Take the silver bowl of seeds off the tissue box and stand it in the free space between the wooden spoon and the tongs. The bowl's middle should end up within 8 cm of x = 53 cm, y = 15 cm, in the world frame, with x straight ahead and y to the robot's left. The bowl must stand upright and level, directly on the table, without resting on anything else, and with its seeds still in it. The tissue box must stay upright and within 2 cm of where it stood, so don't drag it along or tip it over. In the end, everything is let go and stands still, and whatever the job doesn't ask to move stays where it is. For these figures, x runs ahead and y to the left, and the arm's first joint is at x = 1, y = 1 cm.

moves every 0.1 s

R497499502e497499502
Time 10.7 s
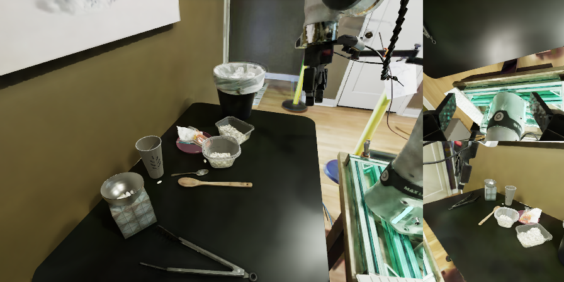C537 R578576390504593464565525572089e656473336

R487498508502502499500e490496507
R470495517505505498500e477493514
R448492526508508497500e461489523
R425491532510510496500e443487532
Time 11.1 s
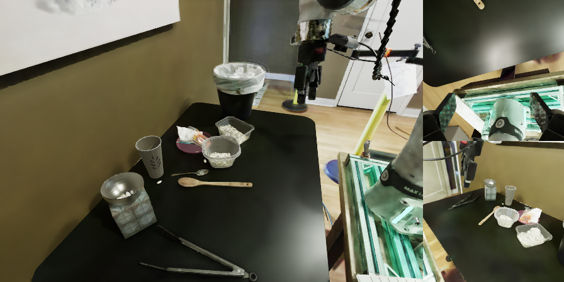C537 R573575394502595468567522571089e654472337

R402493533510512496500e425487539
R381499529510513496500e409491543
R362507520509514498500e396499544
R395510512506511498500e417502533
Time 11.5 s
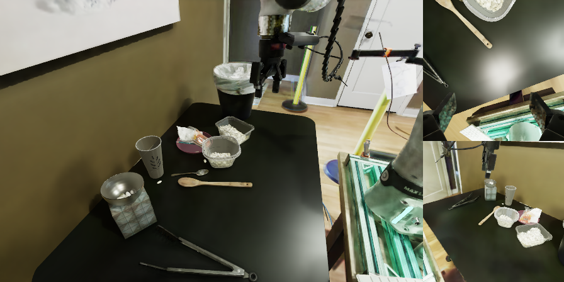C537 R539573402500598482576512564089e633470347

R386517502505511499500e412510530
R374523491504512502500e409520527
R400517491502510503500e430518521
R387525477500510504500e422527518
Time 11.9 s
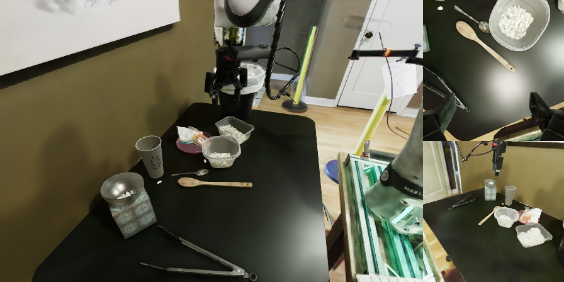C537 R507579399496599487581511558089e610473354

R379534463499512505500e416536514
R405526469499510504500e434530510
R398535455497510504500e429539507
R397540445495511505500e429546503
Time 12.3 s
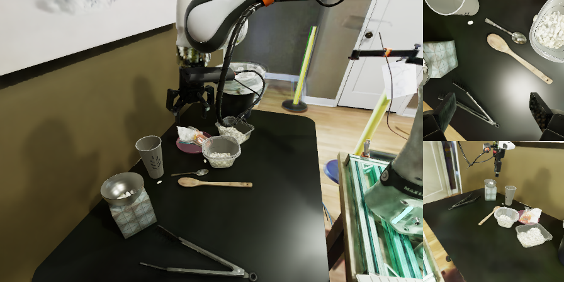C537 R482586388490599488584514552089e594480356

R392544434493513507500e428553500
R420535450494510505500e445543499
R429536450494509504500e450544498
R439532455493509504500e458541497
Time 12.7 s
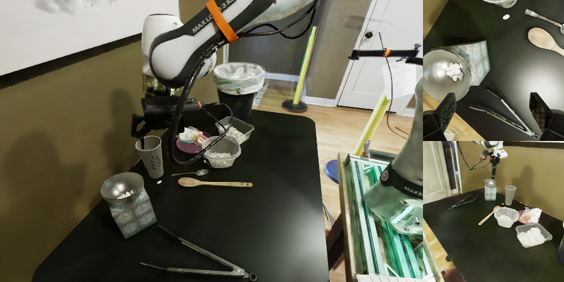C537 R455599369483597484588523542089e576492355

R446527458493509504500e464538497
R458521466494507502500e472531497
R473513480496505501500e481522498
R483506492497504501500
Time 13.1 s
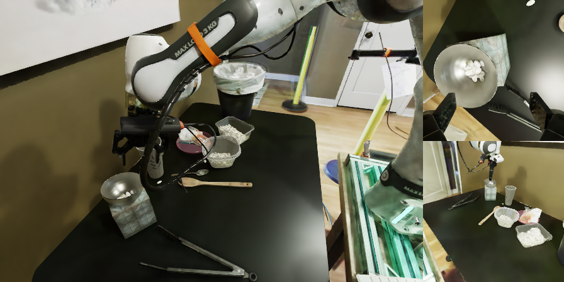C537 R445605359479596482589526537089e569500354

R490501498498503500500
R494499499498503500500
R496500499498502500500
R497501499
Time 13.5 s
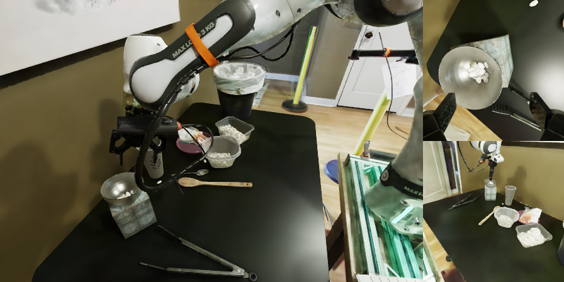C537 R443605359478596481589527535089e568501354

R498501499
R498502500
hold
hold
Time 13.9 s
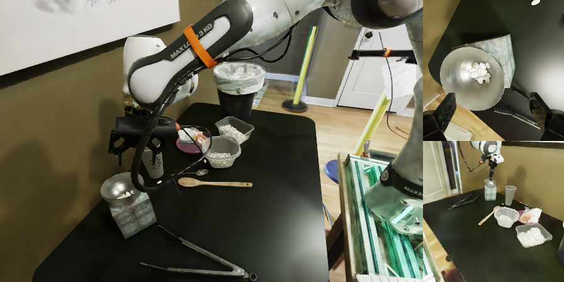C537 R443605359478596480590528534089e568501354

hold
R502499500
R502499500
R502499500
